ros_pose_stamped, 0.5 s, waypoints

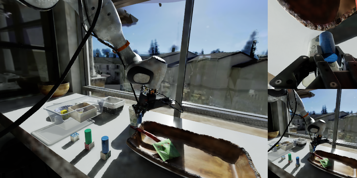R 656 -127 89, 18 34 -92, -89 47 0, 30. Camera 89 -414 389, 84 49 -22, 51 -86 2
pose: {position: {x: 0.6560, y: -0.1273, z: 0.0891}, orientation: {x: -0.507, y: 0.839, z: 0.102, w: 0.171}}
gripper: {position: 0.0298}

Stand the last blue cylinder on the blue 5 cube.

pose: {position: {x: 0.5722, y: -0.0840, z: 0.1391}, orientation: {x: -0.506, y: 0.841, z: 0.099, w: 0.161}}
gripper: {position: 0.0001}
